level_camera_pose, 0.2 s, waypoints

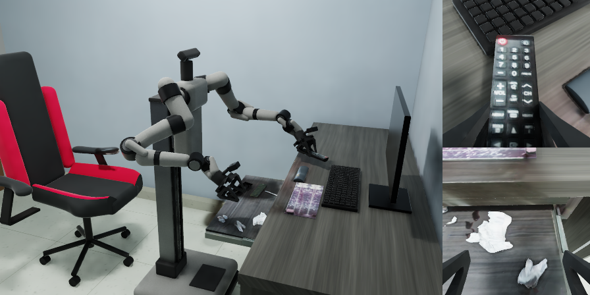R 78 739 1452, 78 54 -32, -37 -1 -93, 89. L 466 713 1859, 46 63 -63, -80 -2 -59, 42. Base. Camera 877, 0 34 94, 100 0 0
R519685613578554468463499407089 L616678715546563437420498441042 B500500500

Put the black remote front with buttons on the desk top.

R520685613578554468463500407089 L620679721547563438421498438028
